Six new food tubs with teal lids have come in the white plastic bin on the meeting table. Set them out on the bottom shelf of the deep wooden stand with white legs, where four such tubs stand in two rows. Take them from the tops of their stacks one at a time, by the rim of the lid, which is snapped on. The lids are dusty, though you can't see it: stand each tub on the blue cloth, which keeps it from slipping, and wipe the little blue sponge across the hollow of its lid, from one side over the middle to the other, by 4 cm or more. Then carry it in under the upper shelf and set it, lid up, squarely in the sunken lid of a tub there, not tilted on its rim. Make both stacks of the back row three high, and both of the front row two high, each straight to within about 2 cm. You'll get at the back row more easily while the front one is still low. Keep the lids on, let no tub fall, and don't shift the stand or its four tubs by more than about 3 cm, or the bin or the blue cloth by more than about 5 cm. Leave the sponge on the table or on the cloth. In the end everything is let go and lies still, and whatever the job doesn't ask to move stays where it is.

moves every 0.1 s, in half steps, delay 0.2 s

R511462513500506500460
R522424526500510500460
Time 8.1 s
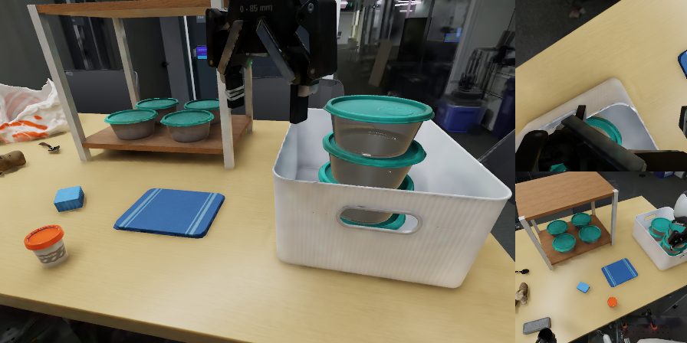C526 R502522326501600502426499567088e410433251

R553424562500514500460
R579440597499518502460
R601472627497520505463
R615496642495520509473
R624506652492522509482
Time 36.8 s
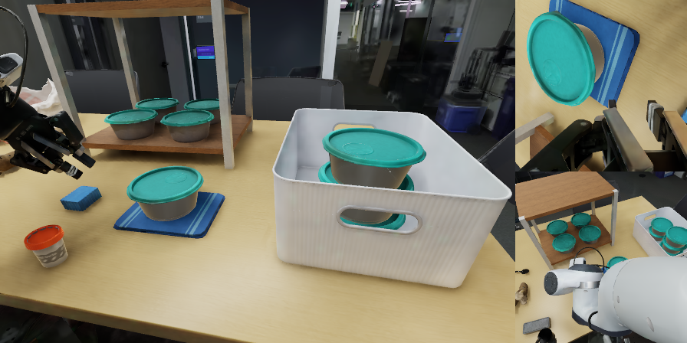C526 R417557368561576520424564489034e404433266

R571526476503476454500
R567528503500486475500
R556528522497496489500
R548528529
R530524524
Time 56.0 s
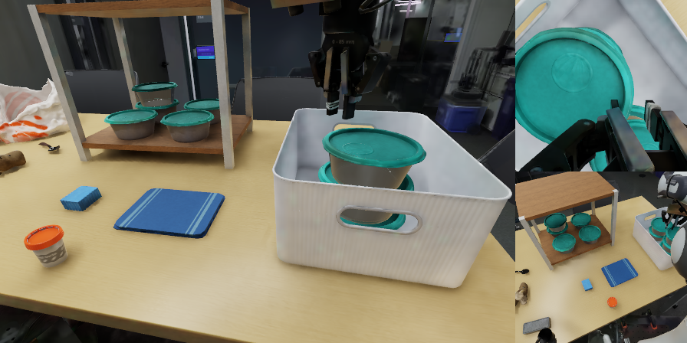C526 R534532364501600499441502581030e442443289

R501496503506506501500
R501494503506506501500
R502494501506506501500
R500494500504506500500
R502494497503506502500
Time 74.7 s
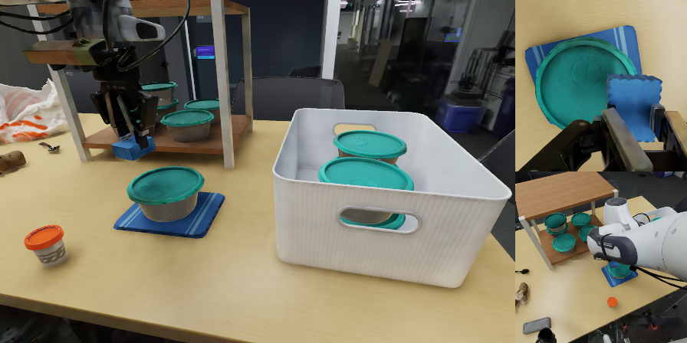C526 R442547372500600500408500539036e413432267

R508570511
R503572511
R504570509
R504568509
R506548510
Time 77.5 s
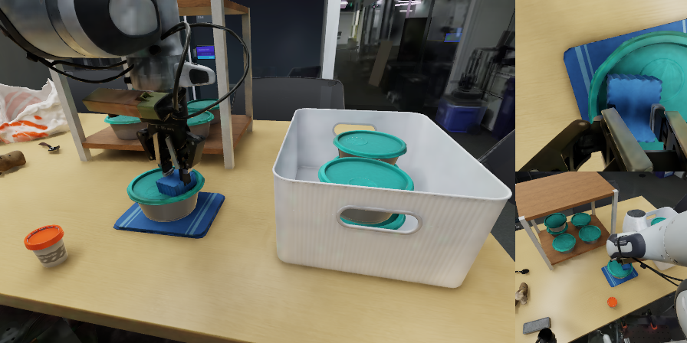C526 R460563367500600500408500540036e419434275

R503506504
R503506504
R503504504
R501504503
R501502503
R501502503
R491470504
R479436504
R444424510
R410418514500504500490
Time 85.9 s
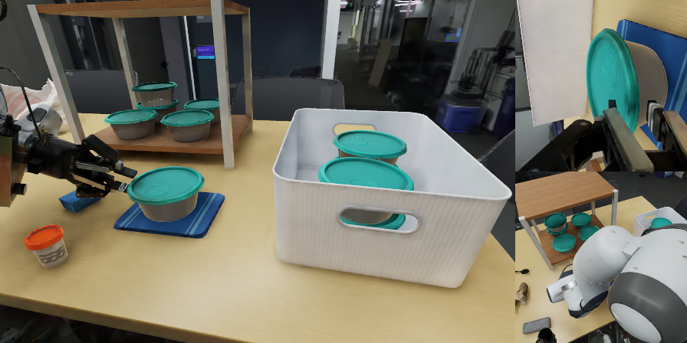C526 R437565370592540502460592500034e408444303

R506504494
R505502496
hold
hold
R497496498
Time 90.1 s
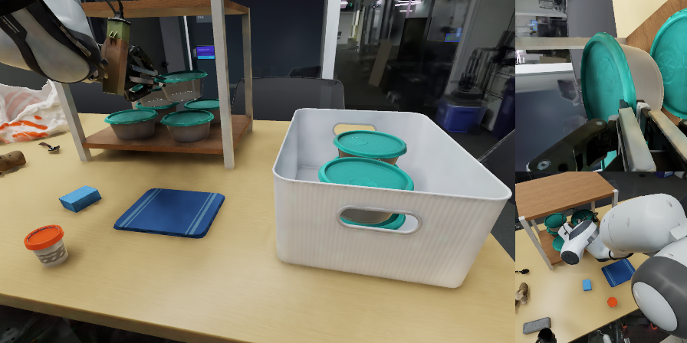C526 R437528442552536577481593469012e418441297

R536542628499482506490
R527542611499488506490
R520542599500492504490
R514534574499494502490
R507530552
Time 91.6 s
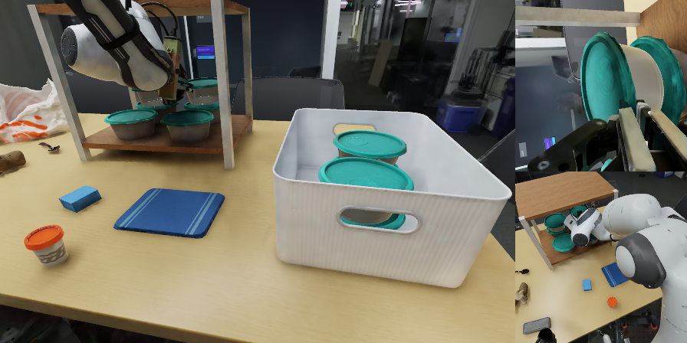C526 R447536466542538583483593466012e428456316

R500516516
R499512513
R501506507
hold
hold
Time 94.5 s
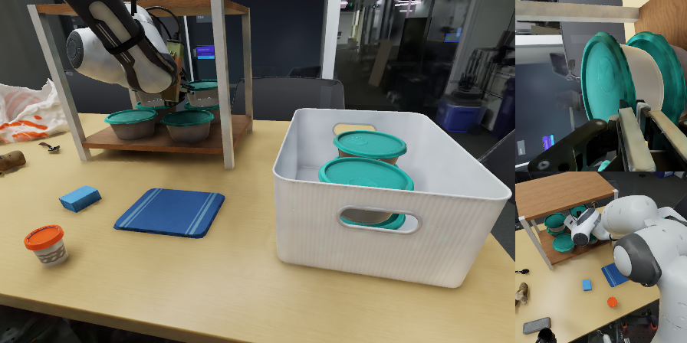C526 R447539469540538583483592466012e428458318

R502506501
R502504501
R502504501500500500522
R502504501500500500522
R502504501500500500522
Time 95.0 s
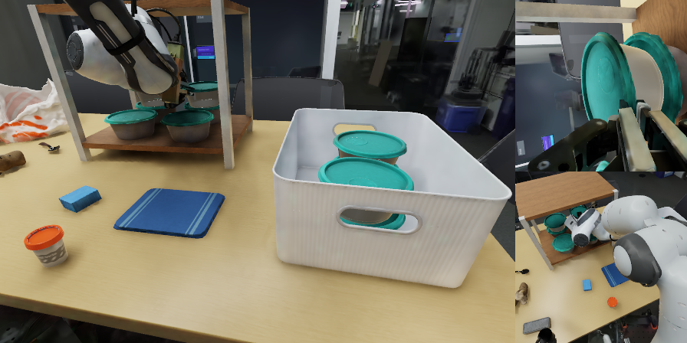C526 R447539468540538583482592466012e428458318

R502504501501500498513
hold
hold
hold
hold
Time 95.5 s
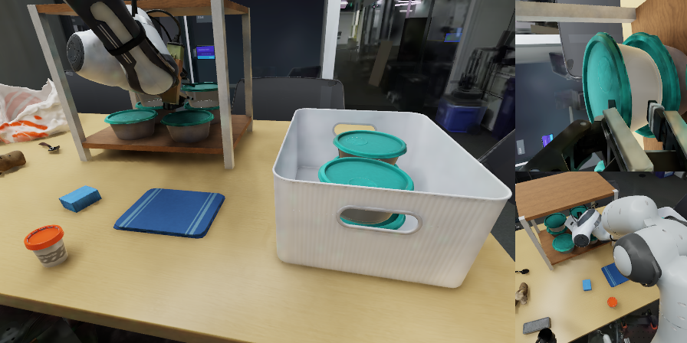C526 R447540468540538583483592466035e428458318

hold
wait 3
R487496474
R476490445499502502500
R463484399496508503500
R453476359496512503500
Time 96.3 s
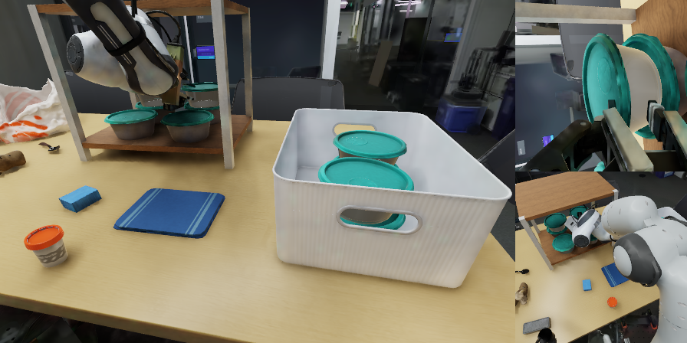C526 R447540467540538583483592466035e428457317

R453470327495518502500
R455468305494524503500
R474464300492532509495
R494462302494538515495
R529458310494546522500
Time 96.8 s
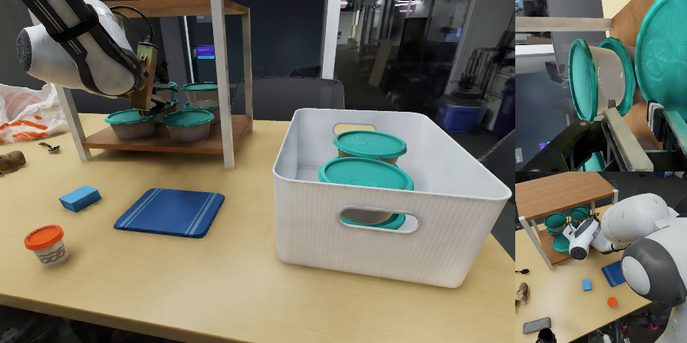C526 R438539446545541579478591465034e422446304

R553456319496552528500
R583452331496558537500
R603448340495562541500
R615448351497564546500
R613450359499562550500
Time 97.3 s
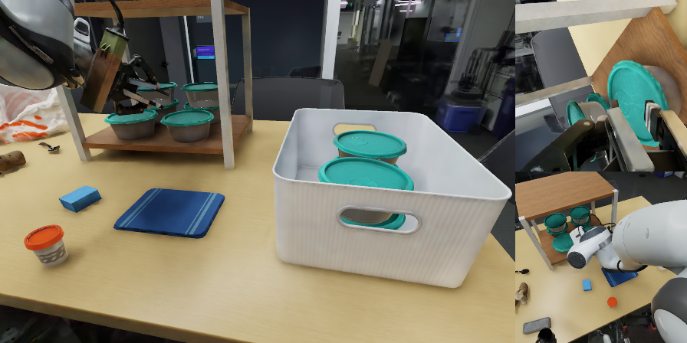C526 R444534416559552562452584475030e415435282

R613458371500560553500
R612464382501558556500
R616472395501558556500
R620478404502560554500
R627486417502560554500
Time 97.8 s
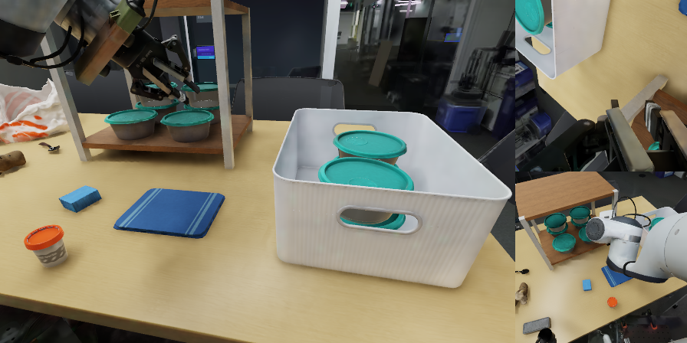C526 R469527392561572533422563504030e413432265

R632490432502560554500
R641496448502560554500
R649504464502560554500
R655514477502560554500
R662518485501558556500
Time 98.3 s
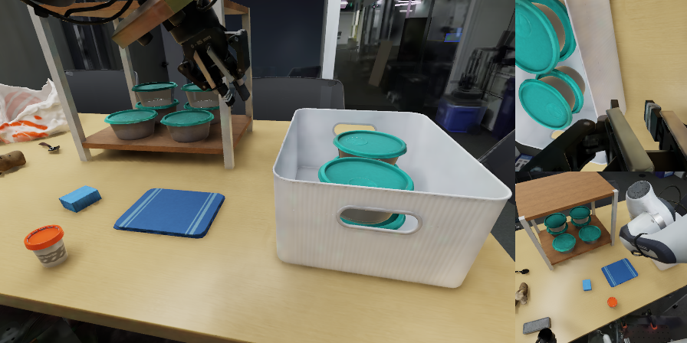C526 R494526372542590511416534542030e417432264

R666520490501558556500
R670520494502558554500
R643546507503546543500
R614574518502532533500
R568584529503516520500
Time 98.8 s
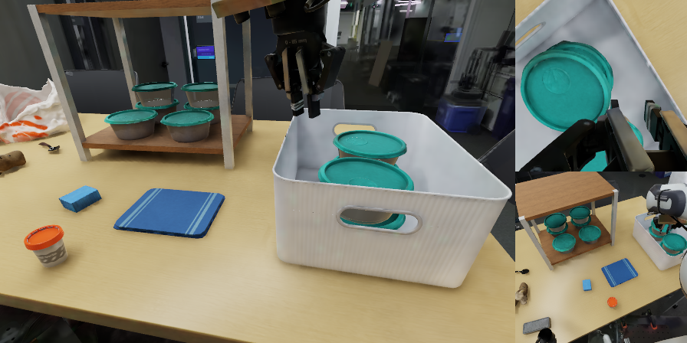C526 R523531362512599500436508576030e430437280

R536578534502504513500
R515556534505498507500
R512538532508496502500
R513516530511496501500
R512502527512496500500
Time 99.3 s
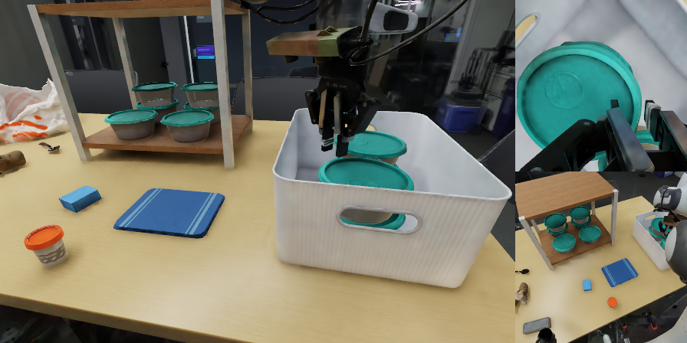C526 R532547361500600495445504583030e442444292

R510494526512496500500
R510490524512496500500
R510490524511496501500
R508490523511496501500
R509490517509496500500
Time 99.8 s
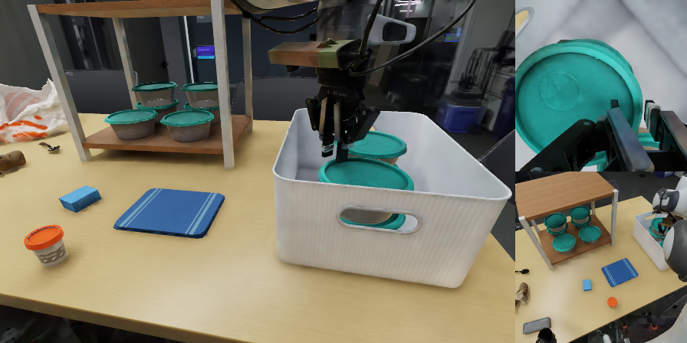C526 R533549362500600496445503584030e443445294

R510494510505496498500
R509496505
R504500500
hold
hold
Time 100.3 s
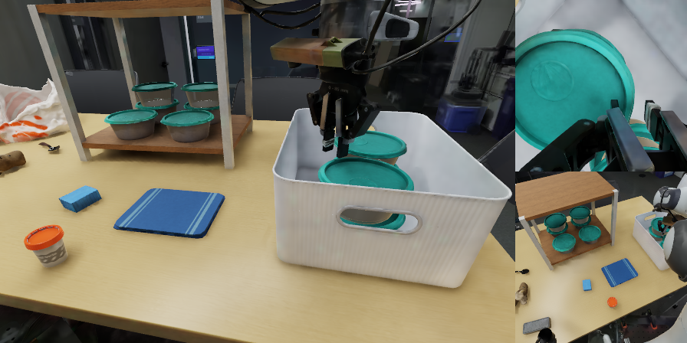C526 R534548364500600501444500583030e443445294

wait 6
R499510502
R500522504
R498530503
R496534503
R495528502
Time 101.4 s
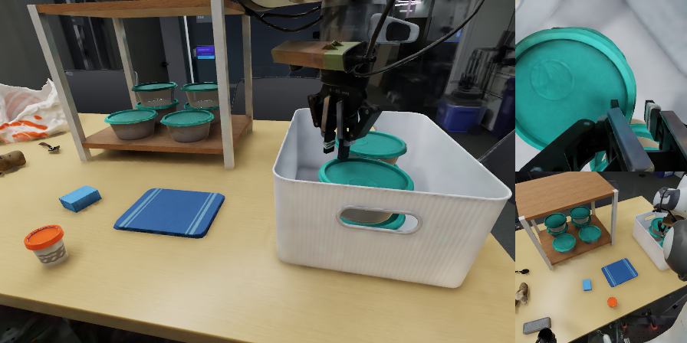C526 R534550365501600501443500582030e443446294

R493520501
R491510500
R491504500
R491504500501500503494
R491504500501500503494
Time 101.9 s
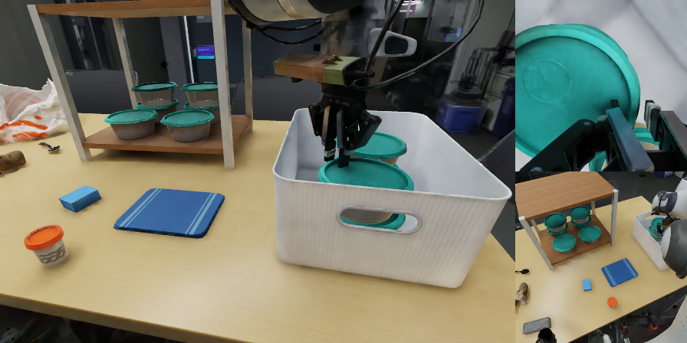C526 R535553365501600500444500583030e445447296

R492504498
R492506498
R493506496
R493506496
R493504496
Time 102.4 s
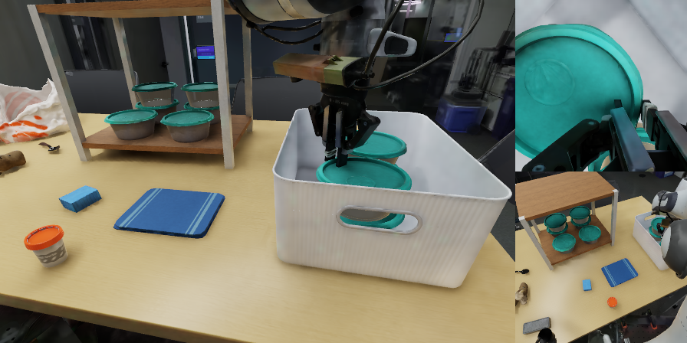C526 R535553365500600501444500583024e445447296

R493504496
R493504496
R493504496
R493504496500500500477
R493504496500500500477
R493504496500500500479
R493506496499500502489
R496504495500500500495
R496504495500500500495
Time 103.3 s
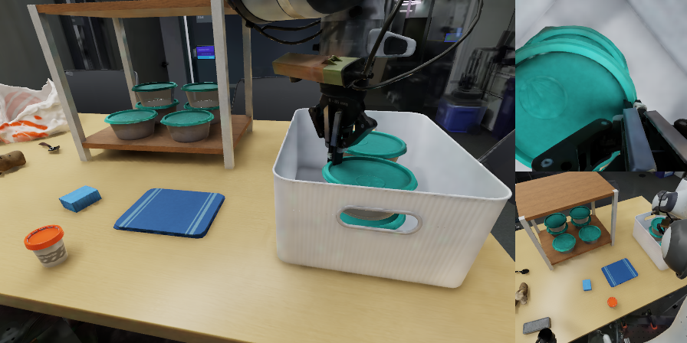C526 R534553365500600501444499583006e444447296

R496504495500500500495
R496504495
R496504495
R496504495
R496504495
R496468495
R496430495
R496378495
R496332495
R486318492498498499495
R473324487497496498495
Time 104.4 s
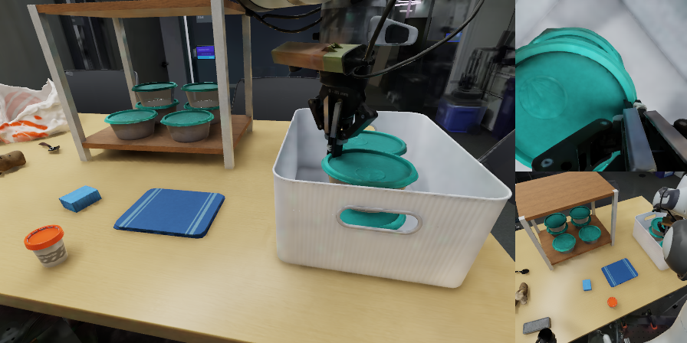C526 R533547366499600502443498582005e443445294

R441364478493492496495
R414400473491486495495
R377442466491482495495
R350470457493478496495
R333490455493478496495
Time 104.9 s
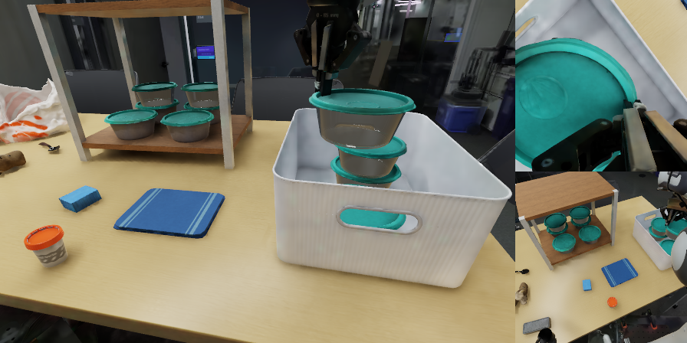C526 R524522366498600503438496579005e435439285

R328498454497478494495
R334506469498478492495
R342514480499478490495
R350526498500480488495
R358536512500480488495
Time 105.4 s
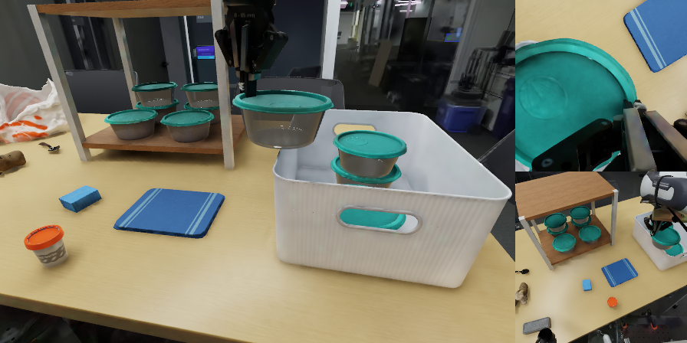C526 R492522363495600501425496566005e423433271

R367546529500482488495
R372552541501482489495
R377556552501482489495
R377556560502482492495
R394566558502486492495
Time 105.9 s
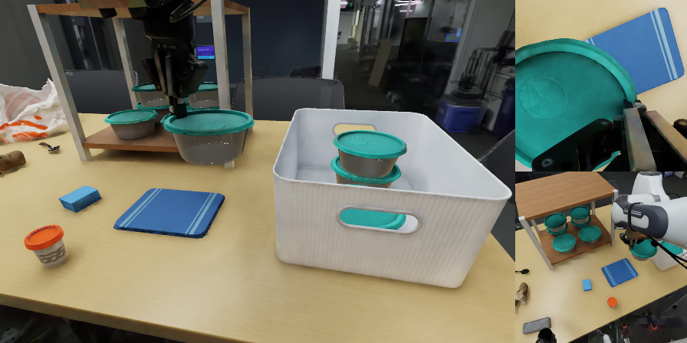C526 R462533369496600500415497553005e416432265

R414578555501488494495
R451592539500496496495
R482602524
R503586515
R511568513502504497495
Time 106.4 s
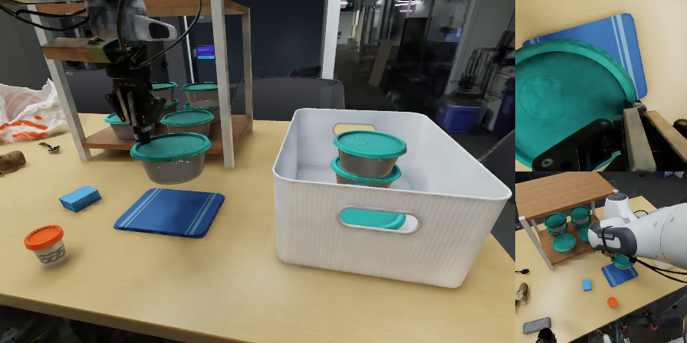C526 R442549377498600500409498542005e416433272

R511534513503504495495
R511508513503504495495
R512490511503504495495
R512484511503504495495
R512484511503504495495
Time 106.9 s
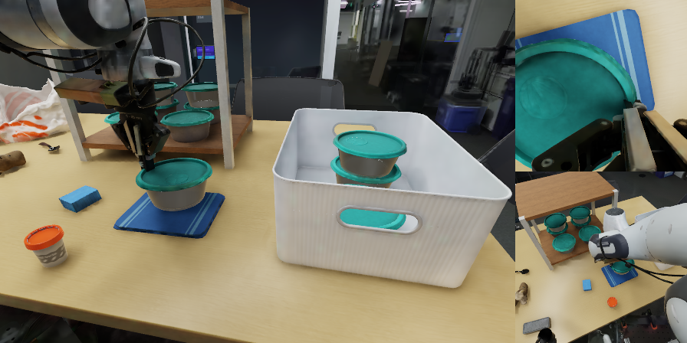C526 R442561378498600499409498542005e418434279

R512484511503504495495
R511484509503504495495
R510486506
R508490502
R504496500
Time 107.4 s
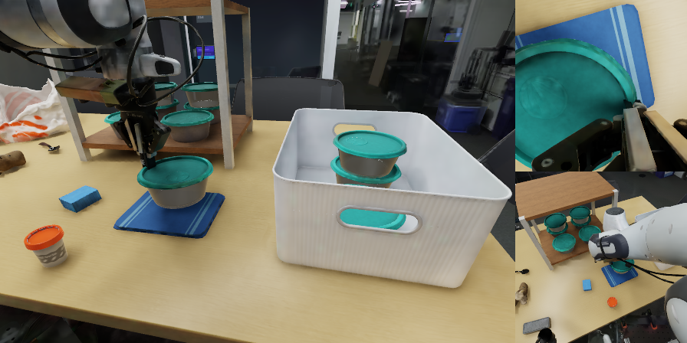C526 R442560379499600501410499543005e418434279

hold
hold
hold
hold
R502514501
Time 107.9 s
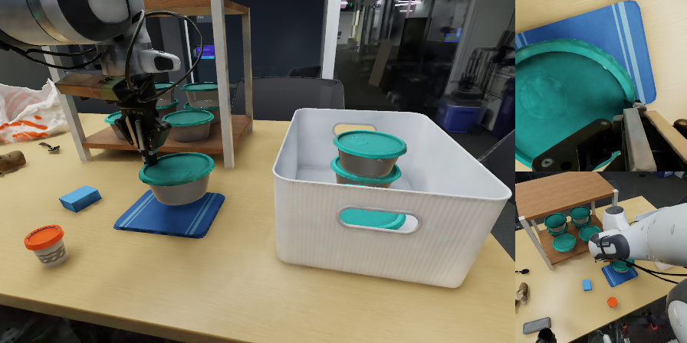C526 R443559379500600501410500544005e418434278

R501528503
R502536505
R501542507
R501540507
R502534505
R502524505
R500516504
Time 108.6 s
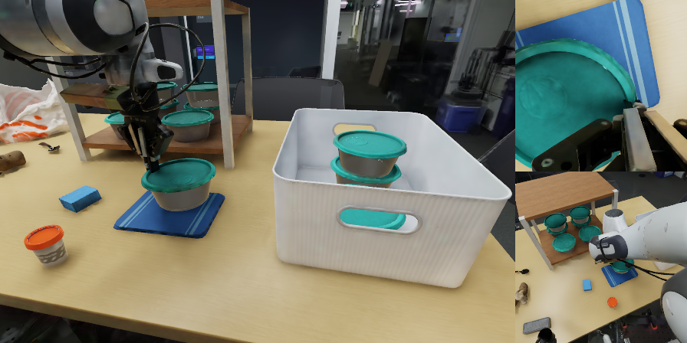C526 R443563380500600501410500544005e419435281

R501510503500500500525
R501508503500500500525
R501508503500500500523
R501508503500500500514
R501508503500500500505
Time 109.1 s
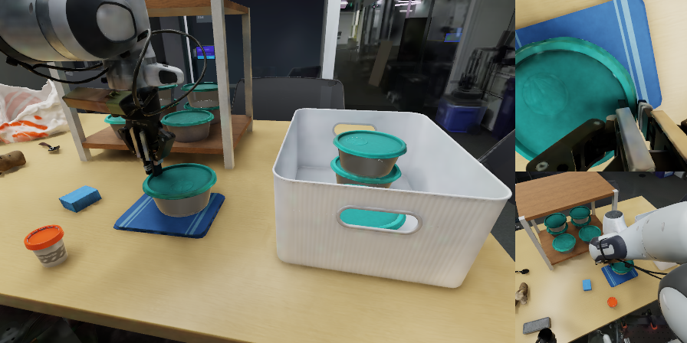C526 R443565380500600500410500543020e419435282

R501506503
R499504502
hold
hold
hold
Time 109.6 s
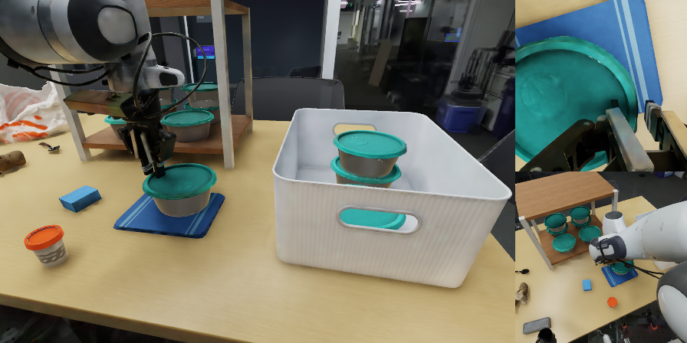C526 R443566380500600500410500544030e419435283

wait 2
R493472501
R486446501
R447442496500500500540
R410446489497500501540
R367464480497500501538
R343482474496500503529
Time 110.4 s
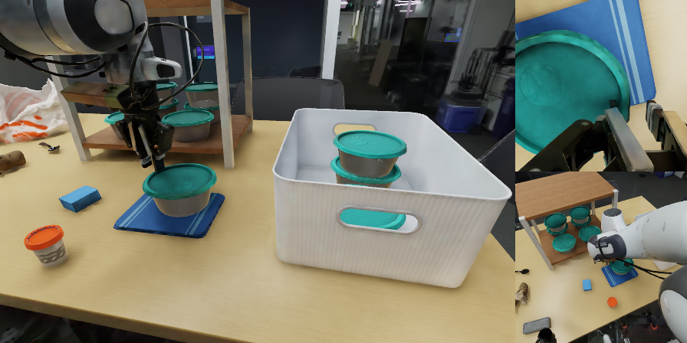C526 R441562382501600502410500544037e418435281

R335498467496500503520
R338506462496500503511
R361538466
R383568471
R423584478
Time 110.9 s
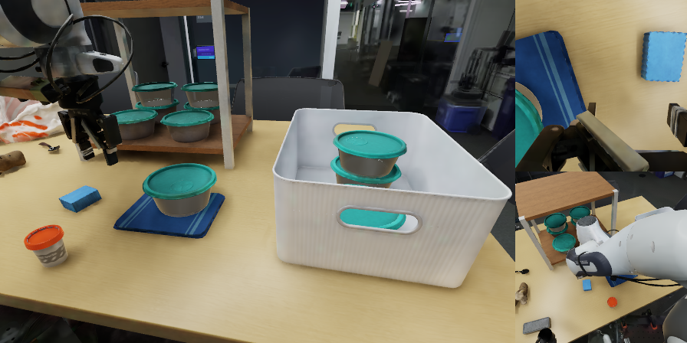C526 R413560381501600501410501543070e413434279

R454592484
R481566489
R492538493
R496514495
R497500496
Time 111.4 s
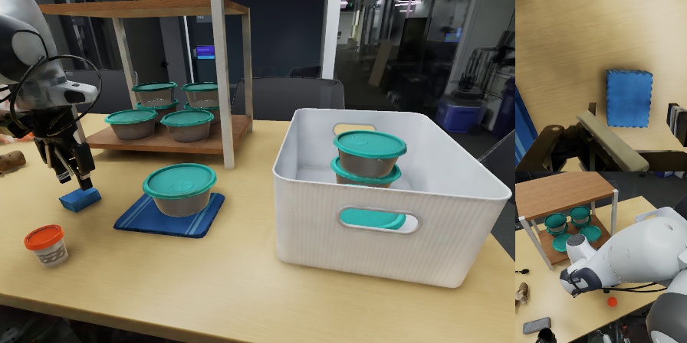C526 R400573379500600500410500543070e412436285

R500498496
R498498495
R498498495
R498498495
R500498496
R500498496
R500498496
R500498496
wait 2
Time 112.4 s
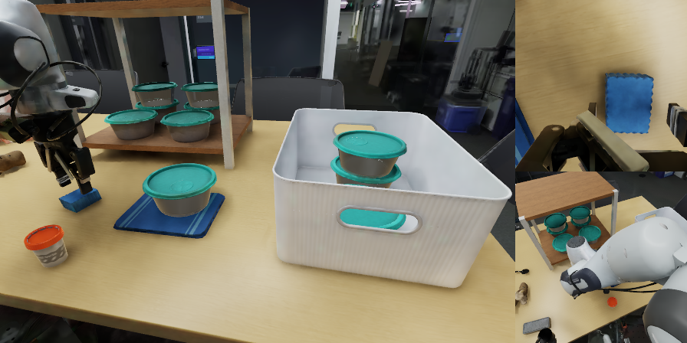C526 R399574378500600500410500543070e412436286

hold
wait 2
R502516505
R505530507500496500500
R505536507
R503538506
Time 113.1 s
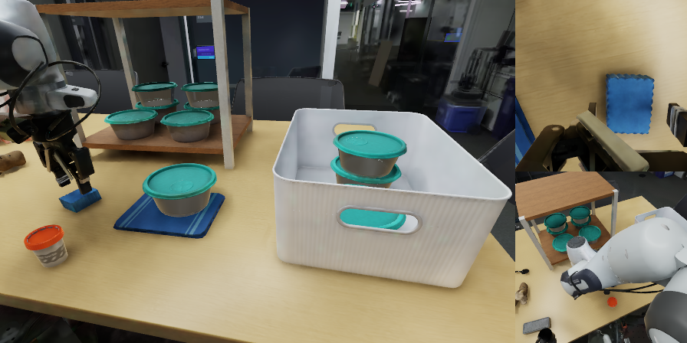C526 R400574378500600501410500543070e412436285

R503530506
R505522507
R507514508497500501494
R507510508498502499494
R507510508
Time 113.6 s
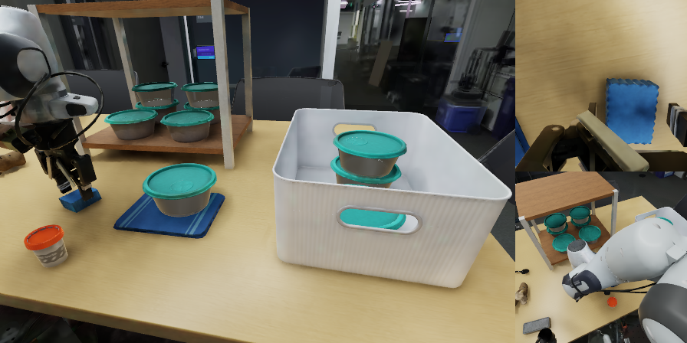C526 R399578378500600501409500542069e412437288

R507510508
R506508510
R504506509
R501504510
R499502506
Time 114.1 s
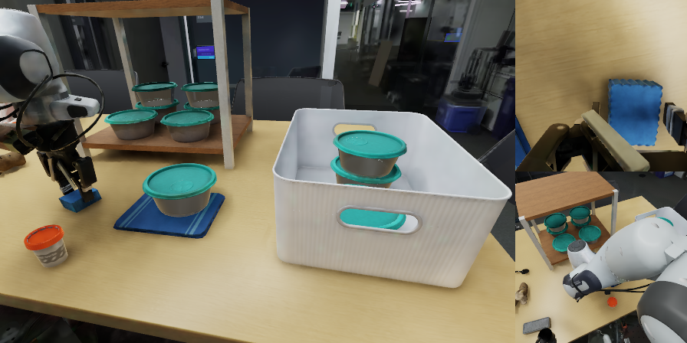C526 R400579378501600500409500542064e412437289

hold
hold
R501498498500500500460
R499498497500500500460
R499498497500500500460
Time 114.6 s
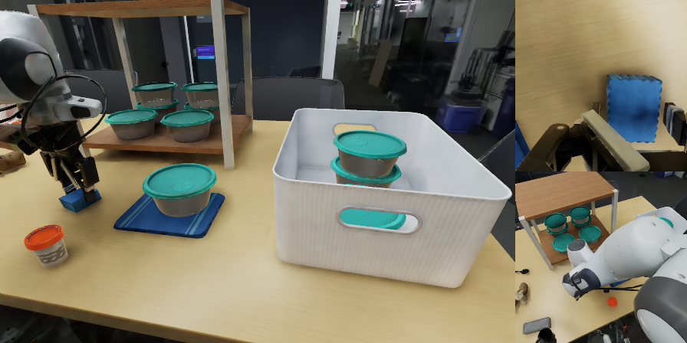C526 R400580379500600500409500542063e413438290

R499498497500500500460
R499498497500500500460
R500498496500500500464
R500498496500500500464
R500498496500500500464
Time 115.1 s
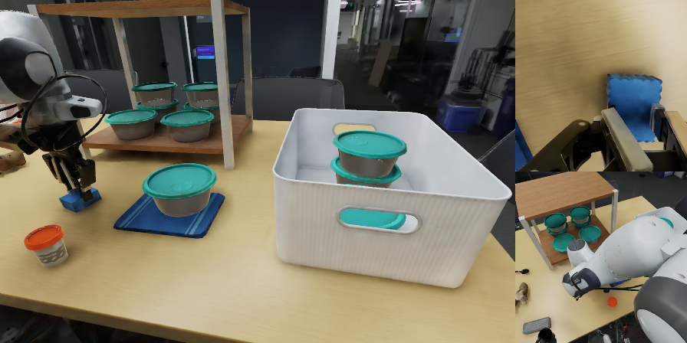C526 R400580379500600500409500542036e413437290

R500498496
R500498496
R500498496
R500498496
R500448496
R500398496
R500354496
R495326497
R507334495
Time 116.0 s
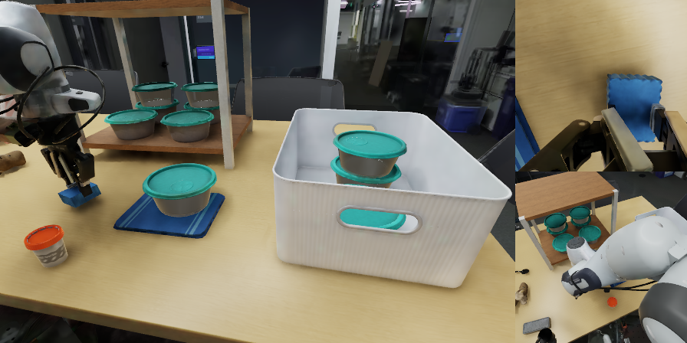C526 R401574379501600500410501543036e412436286

R520356493499496506490
R557402493499498506490
R590438495496500507490
R623476498496504507490
R640498500496504507490
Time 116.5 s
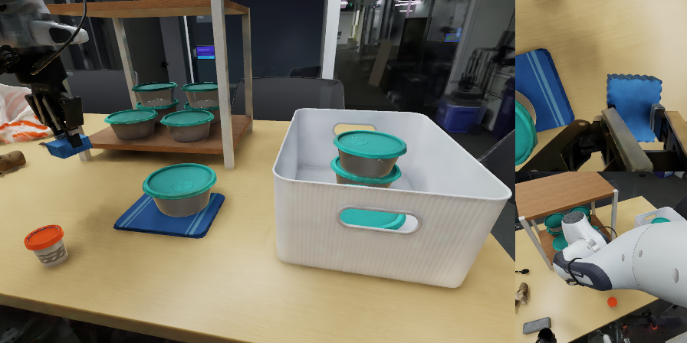C526 R407547379503600502411502545036e410432268

R648510502496504507490
R651516504497504505490
R643520507497502505490
R637524513498502503490
R608534519
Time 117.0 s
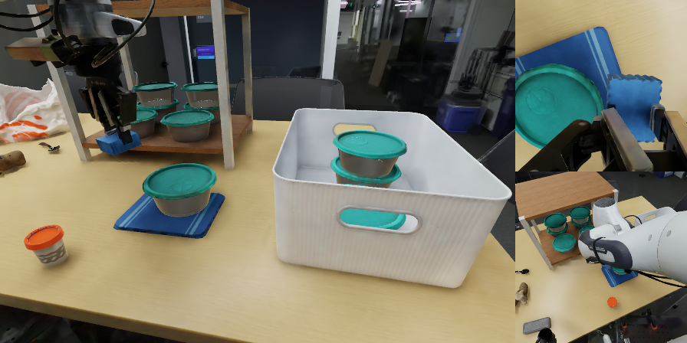C526 R435546376501600501414501551036e413432267

R583542524
R550554526
R528560525
R515564522
R513566518
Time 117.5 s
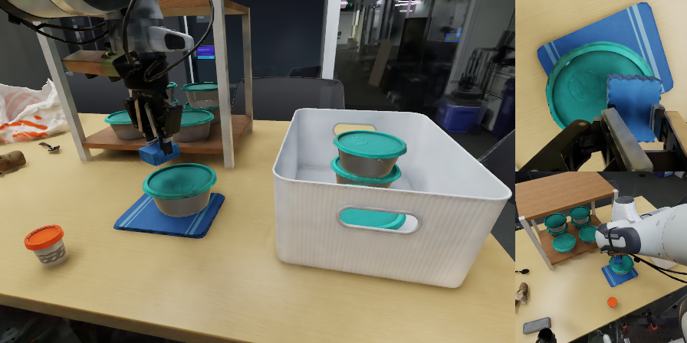C526 R451552375500600500416500554036e417433273

R510566515
R509566512
R510546510
R510528510
R509512509
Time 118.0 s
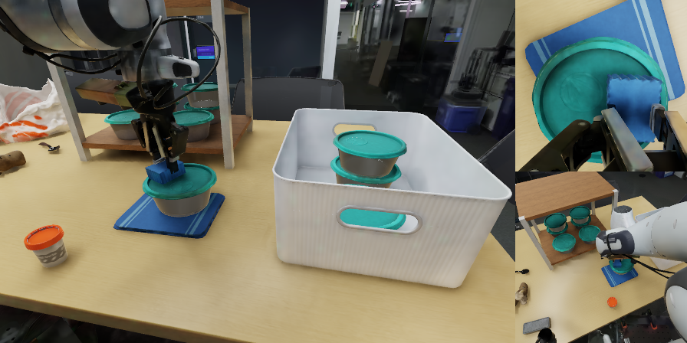C526 R452562377500600500416500554036e420435280

R509506509
R509506509
R509504509
R521504500
R534504492
R547504485
R556506478
R556508474
R551508474
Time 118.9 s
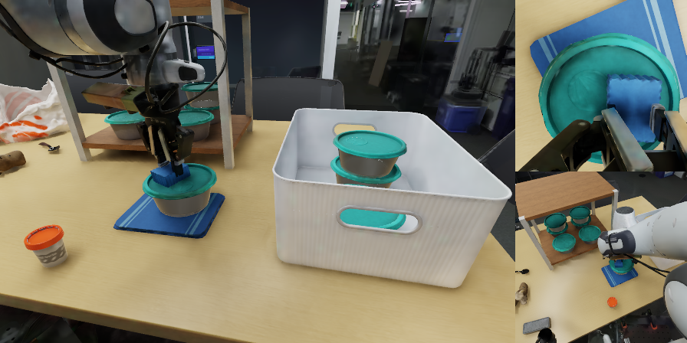C526 R455563376500600500415500553036e421435280

R548508472
R549508470
R536508477
R523508483
R512508491
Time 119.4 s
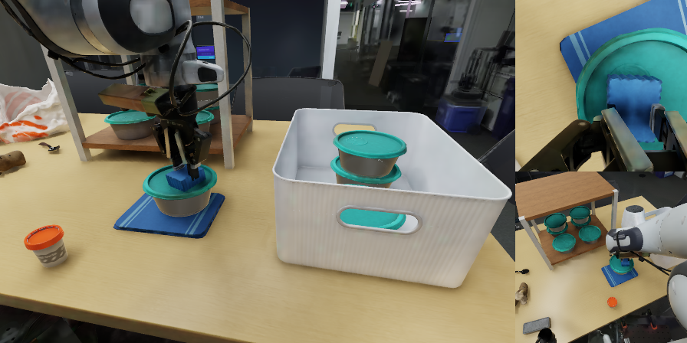C526 R464563372500600500416500554036e422435280

R506508494
R505506496
R504504497
R504504497
R503504499
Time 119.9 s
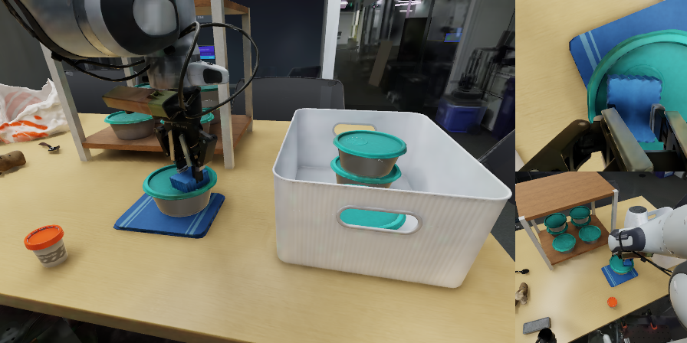C526 R466564370500600500414500552036e422435279

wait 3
R487458502
R473414503500502500490
R431404509500504500490
R388404520500506500490
R344430529500510500490
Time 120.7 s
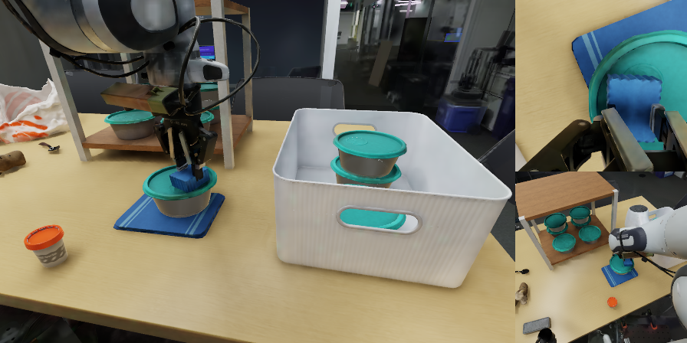C526 R465560370500600500414500551036e421434277

R318456534499512502490
R309482531499512502490
R310494529498514503490
R312504528498514503490
R313510531500516504490
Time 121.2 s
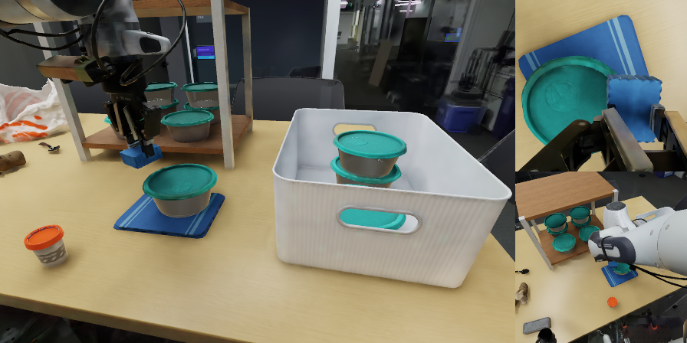C526 R438552375502600501415501552036e414433271

R328526532500514504490
R341540535500514504490
R375566531500512504490
R406584530500512504490
R442604525501510503490
